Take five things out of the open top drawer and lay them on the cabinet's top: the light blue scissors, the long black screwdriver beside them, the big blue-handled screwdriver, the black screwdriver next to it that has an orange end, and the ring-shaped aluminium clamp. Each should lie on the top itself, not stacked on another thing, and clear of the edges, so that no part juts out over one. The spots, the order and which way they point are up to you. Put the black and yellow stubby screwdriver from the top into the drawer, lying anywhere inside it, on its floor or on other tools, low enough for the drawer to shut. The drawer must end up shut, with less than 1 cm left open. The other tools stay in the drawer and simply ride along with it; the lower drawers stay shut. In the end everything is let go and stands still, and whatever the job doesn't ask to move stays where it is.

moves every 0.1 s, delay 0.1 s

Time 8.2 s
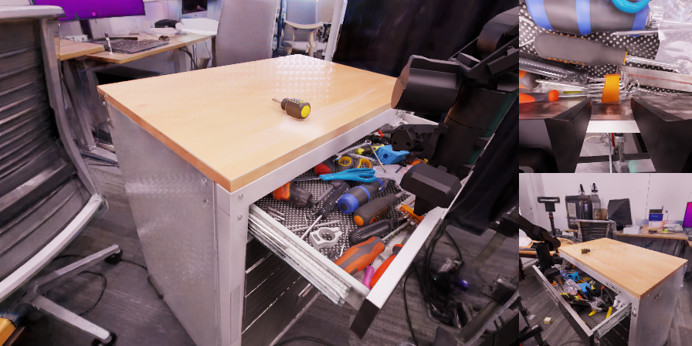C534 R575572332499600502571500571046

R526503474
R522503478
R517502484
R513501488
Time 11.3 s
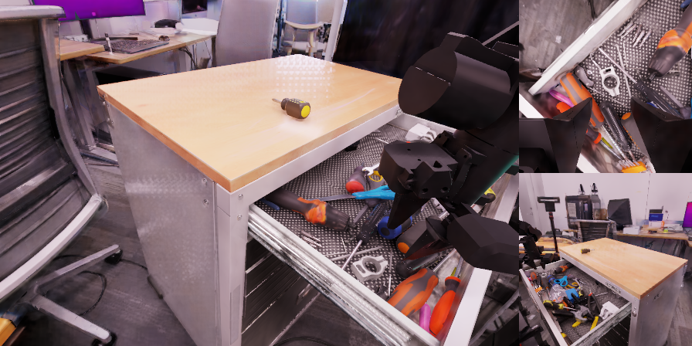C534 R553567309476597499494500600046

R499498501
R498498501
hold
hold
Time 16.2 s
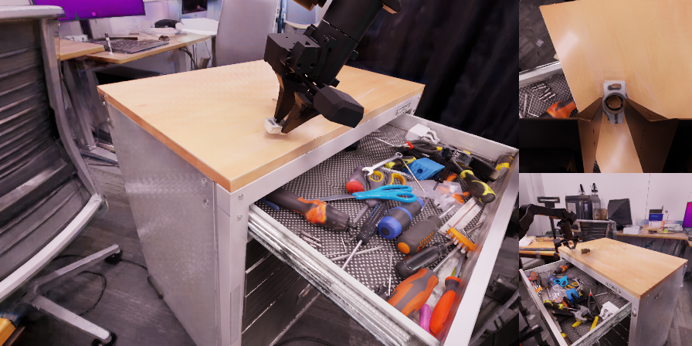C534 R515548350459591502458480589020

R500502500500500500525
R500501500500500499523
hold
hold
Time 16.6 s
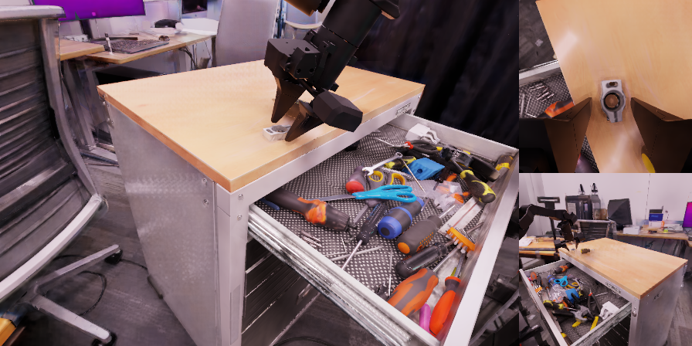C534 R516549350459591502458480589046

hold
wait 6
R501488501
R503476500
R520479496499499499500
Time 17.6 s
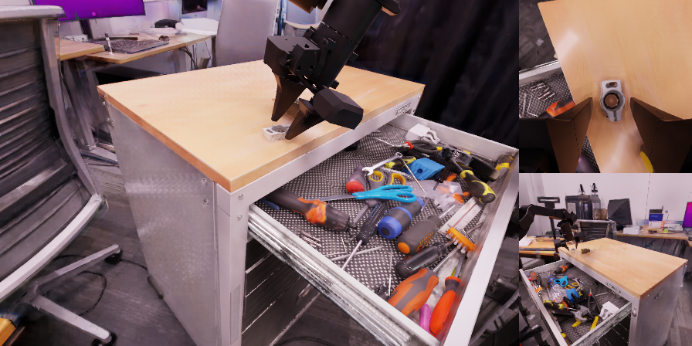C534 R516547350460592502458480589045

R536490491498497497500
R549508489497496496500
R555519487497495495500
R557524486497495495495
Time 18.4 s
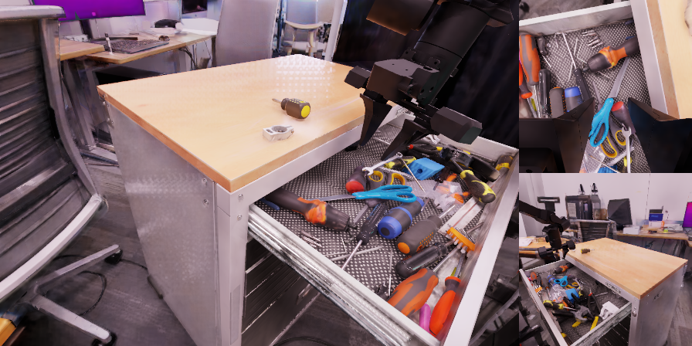C534 R554553341471595491447491584039

R558523486497495495500
R555522487497496495500
R552521488498496495500
R538515491499497497496
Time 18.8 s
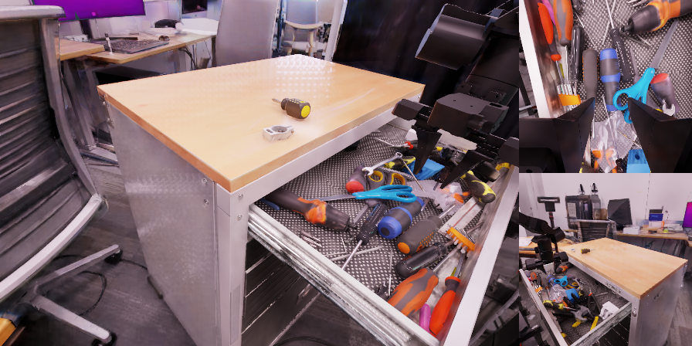C534 R577561336478597486441498581039

R525510493498498498500
R511504497
R504502499
hold
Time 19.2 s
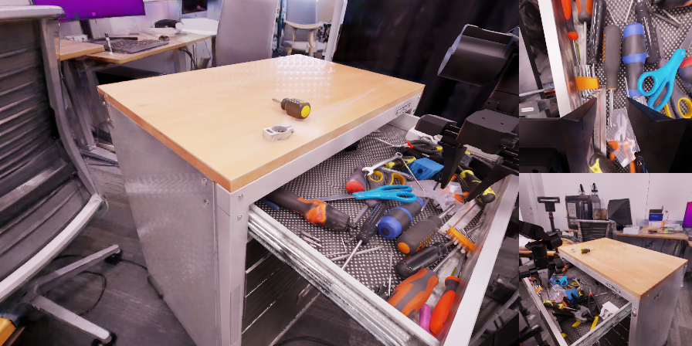C534 R586564334481597484440502580035

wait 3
R491506493499500502500
R481513487497500504500
R478519485496501505500
R480521486496501505500
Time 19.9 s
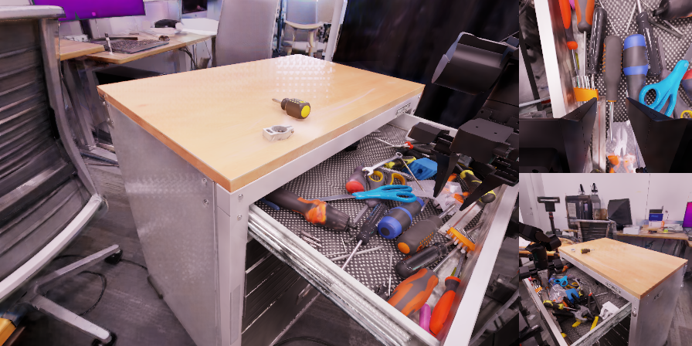C534 R582567332478596482439501579035

R487521491498500503500
R494520495
R498518499
R500517500
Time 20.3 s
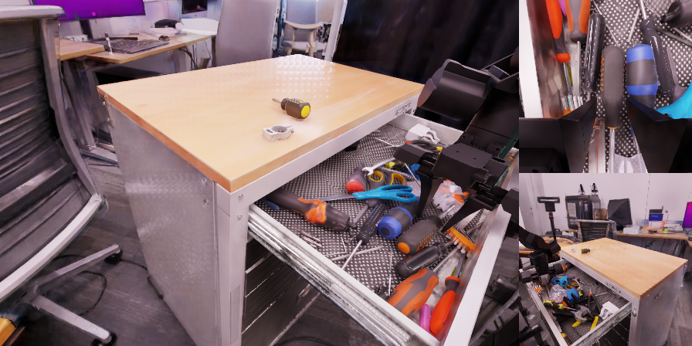C534 R577575328474594479440501580035

R500509500500500500465
R501504500500500500466
R500501501500500500475
R500501501500500500476
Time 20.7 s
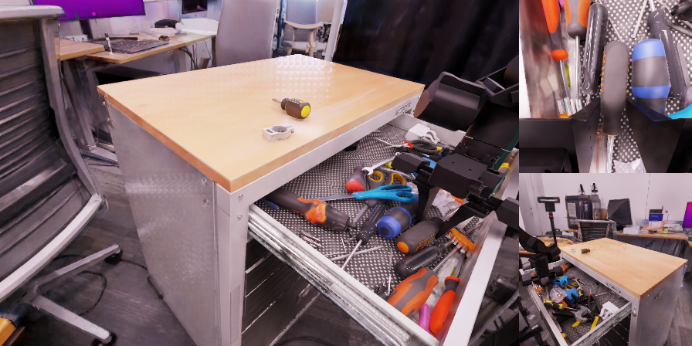C534 R577579327474594479439501579025

R500501501500500500476
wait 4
R494493496497500505490
R487487491493500510490
R483477488493500509490
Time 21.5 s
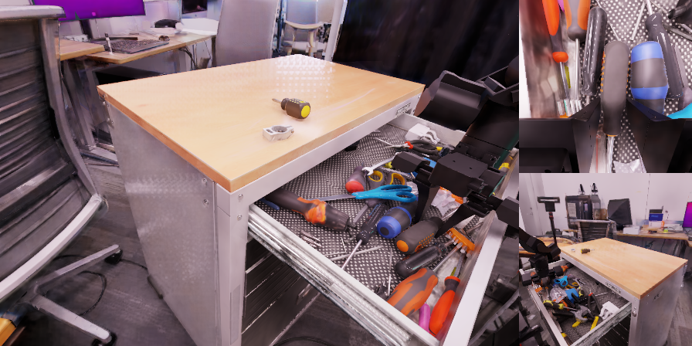C534 R576579327472594478439501579025

R483470487496500505490
R490460506500502503490
R499455525503504502490
R504456545505506502490
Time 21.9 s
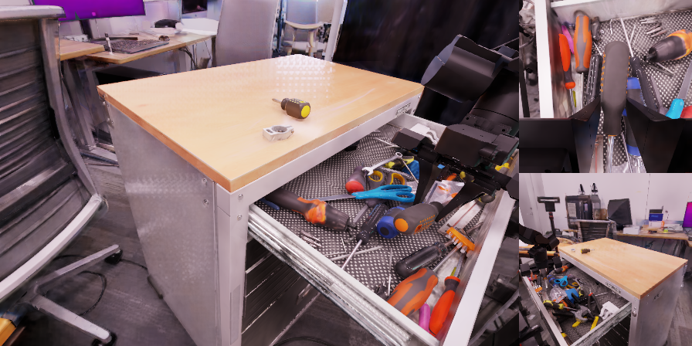C534 R570565326463589473441500581025

R506459552506506502490
R506466559507507501490
R506473561507507501490
R506482565507507502490
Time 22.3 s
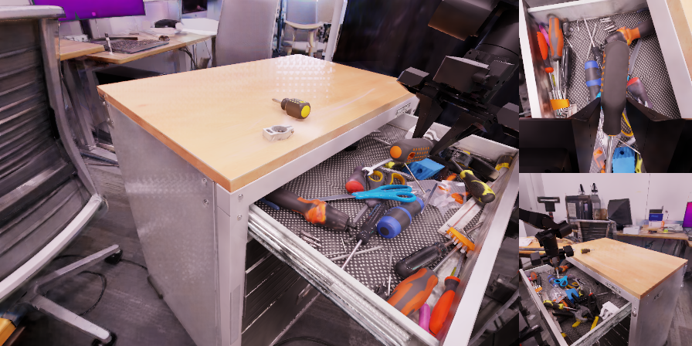C534 R572550347459590484448492585025

R505487567506507502490
R504492568506507502490
R504493568506507502490
R504494568507507502490
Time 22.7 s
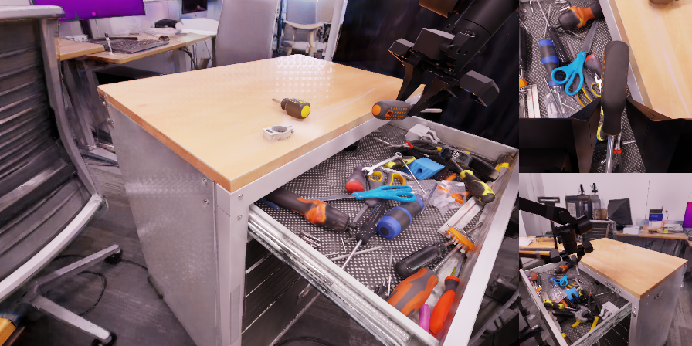C534 R574546374456590496458483589025

R503494568507507502490
R504495568506507501490
R504494569506507501490
R504494566507506502490
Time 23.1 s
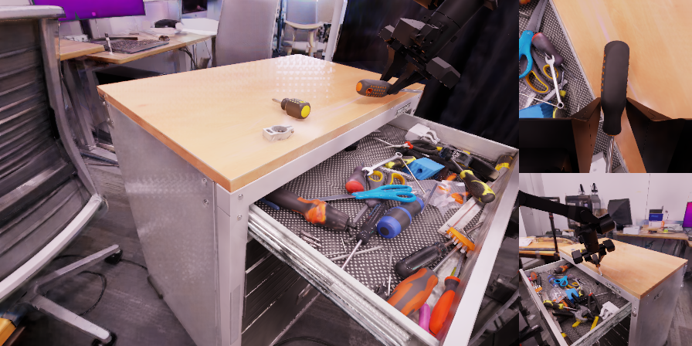C534 R575544401454589508467475591025

R504494564507506502490
R503496547504505501490
R501496532503503501490
R500499514
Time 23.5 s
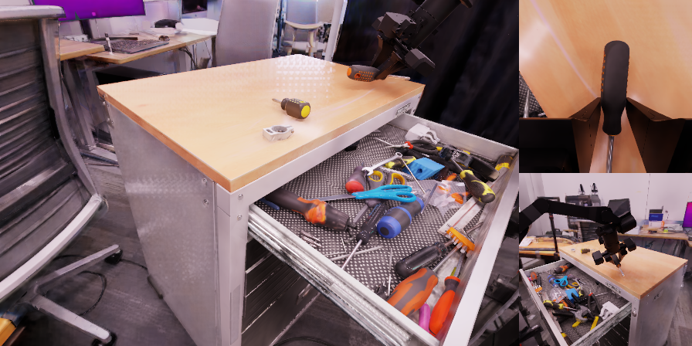C534 R577543423454587517474468591025

R500499505
hold
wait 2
R500505500
R500512499
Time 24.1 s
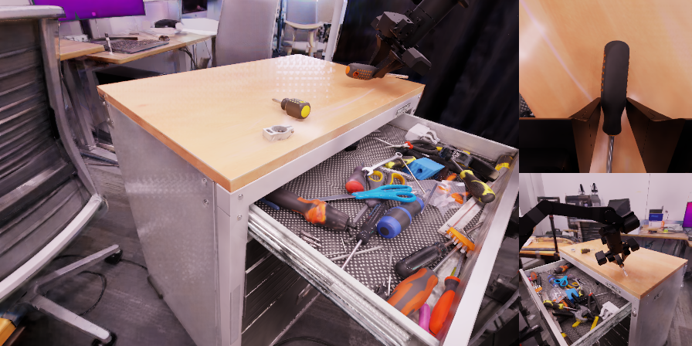C534 R577543426453587519475467591025

R501514499
R501513500
R501507500500501500518
R500502500500501500518
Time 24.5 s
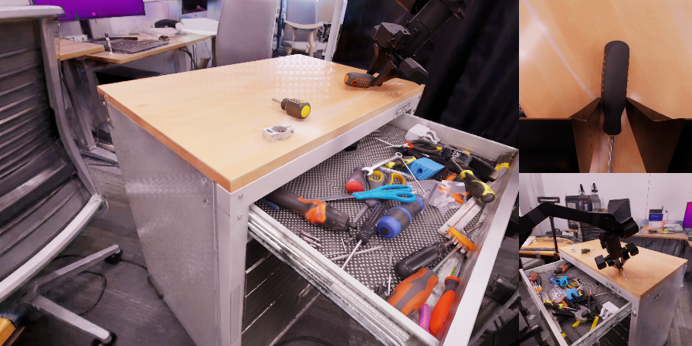C534 R577548425453587518475467591025

R499499500500500500517
hold
hold
hold
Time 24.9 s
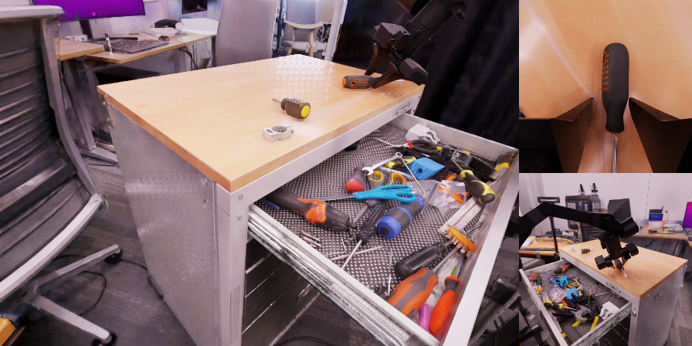C534 R577548425453586519475467591042

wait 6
R501487499
R503475498
R502475480500497498500
R500481462499495496500
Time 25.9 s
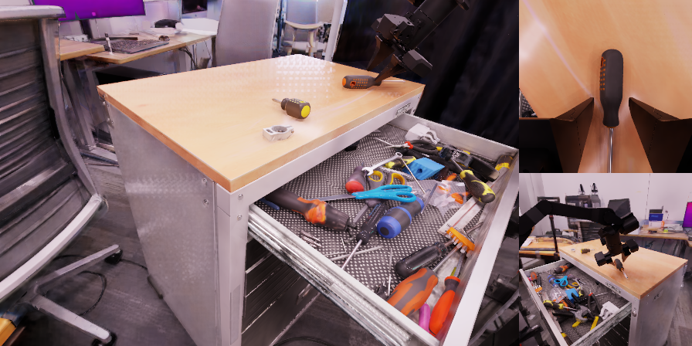C534 R578542424454587518475468591042

R496495445497492494500
R495503439497491494500
R496508436497490493500
R496507435497490493500
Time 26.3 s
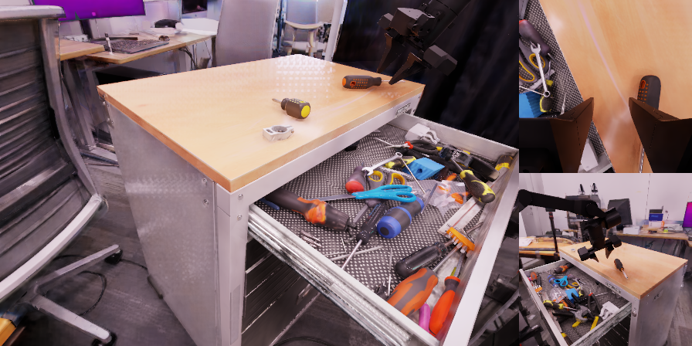C534 R576540403459591510462473589042

R494508436497490493500
R492511437497490493500
R489515439497490493496
R486518440497490493500
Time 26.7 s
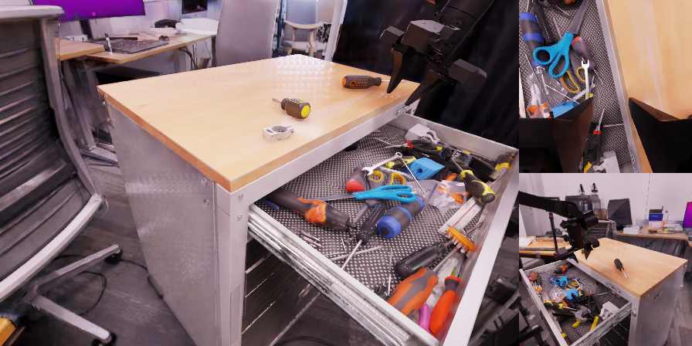C534 R573543377467595501447481583041

R483523443497490493500
R480526445497490493500
R478529447497491493500
R477531448497491493500
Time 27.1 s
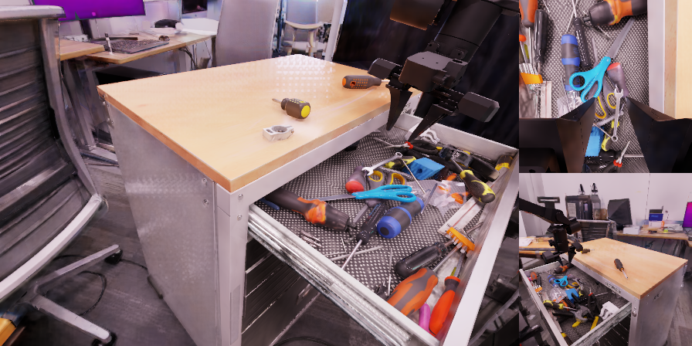C534 R566552354478597493434490575037

R478530451497491493500
R479528453497491493500
R484520466498494496500
R489513477499496497500
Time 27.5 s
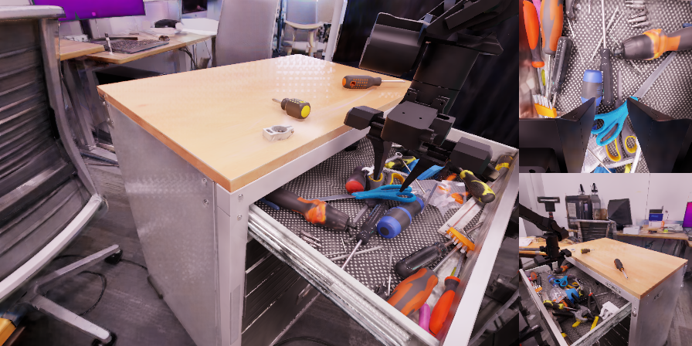C534 R558564335488598487425500566037

R495506490
R498502496
hold
hold
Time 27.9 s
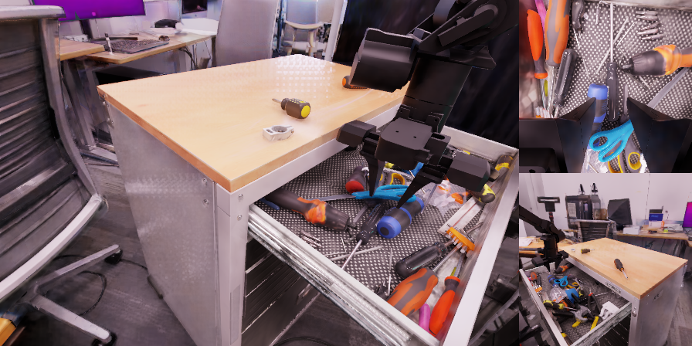C534 R556566331491599486423502564037

hold
R494507495
R488515489500499501500
R487520489
R489521491
R494519495
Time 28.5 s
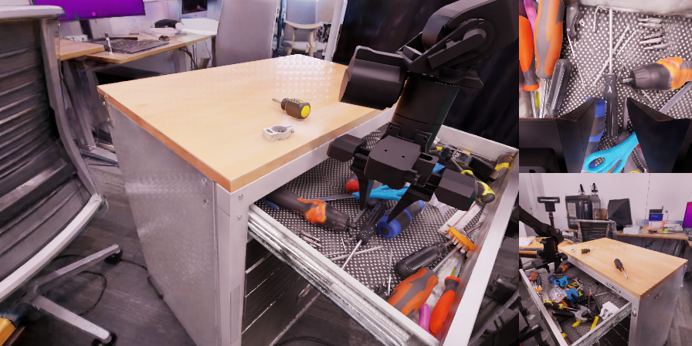C534 R553571328490599486423501563037

R497518497
R499516499
R499515500
R501509500500500499463
